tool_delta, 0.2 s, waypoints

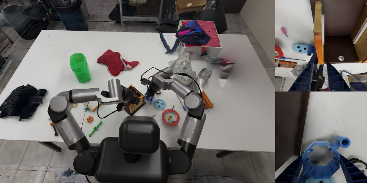R 90 1002 629, -22 96 15, 57 0 82, 71. L -9 901 539, 39 85 37, -70 1 72, 26. Camera 1051, 0 83 55, 100 0 0

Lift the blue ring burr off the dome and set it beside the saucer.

R499502510500500500460 L500500500500500500501
